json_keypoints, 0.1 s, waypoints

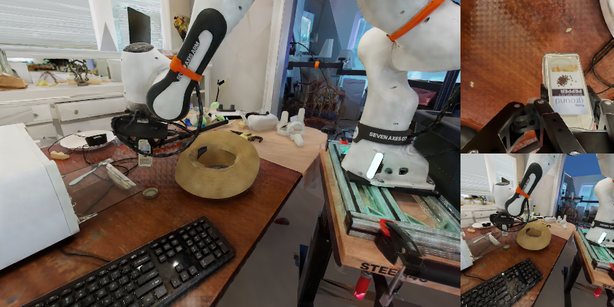R 701 113 95, 26 -23 -94, 86 50 12, 41. Camera 237 655 413, 25 -87 -43, -95 -30 4
{"arm": {"points": [669.9, 140.1, 207.4, 675.0, 97.5, 91.2, 727.2, 128.0, 98.3]}}

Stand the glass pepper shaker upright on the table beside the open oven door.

{"arm": {"points": [660.6, 142.3, 178.3, 689.6, 89.7, 73.8, 707.4, 101.9, 74.8]}}
